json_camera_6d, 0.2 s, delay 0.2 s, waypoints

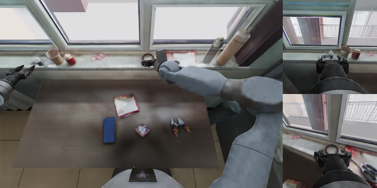R 50 -232 899, -27 -42 86, 94 -31 14, 97. L -663 -164 807, 1 -67 74, 100 1 -1, 65. Camera 906, -1 -43 -91
{"right": {"position": [0.050, -0.232, 0.899], "rotation": [-0.208, -0.852, -0.481, 0.940, -0.311, 0.143], "gripper": 0.097}, "left": {"position": [-0.663, -0.164, 0.807], "rotation": [0.000, -0.739, -0.674, 1.000, 0.006, -0.006], "gripper": 0.065}}

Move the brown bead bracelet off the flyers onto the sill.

{"right": {"position": [0.048, -0.236, 0.906], "rotation": [-0.216, -0.846, -0.488, 0.934, -0.324, 0.149], "gripper": 0.094}, "left": {"position": [-0.663, -0.163, 0.807], "rotation": [0.000, -0.744, -0.669, 1.000, 0.015, -0.016], "gripper": 0.063}}
